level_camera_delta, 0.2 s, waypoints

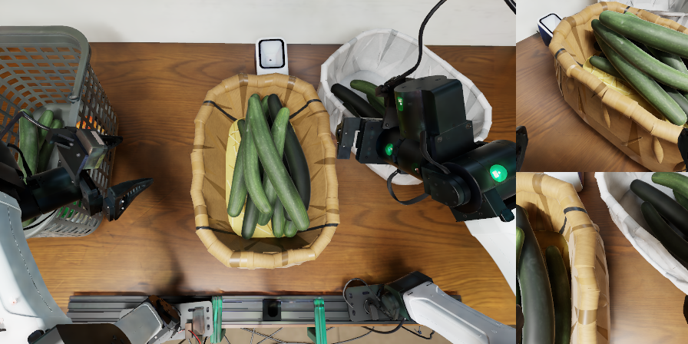R 199 499 252, -14 78 61, 99 15 4, 97. L -212 497 191, 71 45 55, 63 -5 -77, 96. Camera 789, 1 94 33, 100 -2 0

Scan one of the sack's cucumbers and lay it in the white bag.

R497492502502500503500 L502487504507502500500
